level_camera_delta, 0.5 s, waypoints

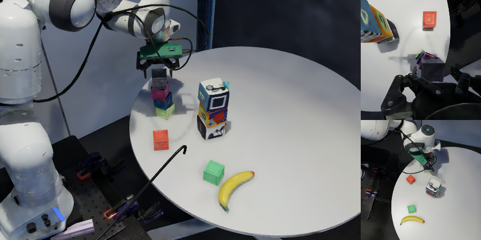R -78 866 1074, -1 100 -2, -100 -1 -9, 88. Camera 1064, 0 71 70, 100 0 0

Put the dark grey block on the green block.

R502509505502502499460
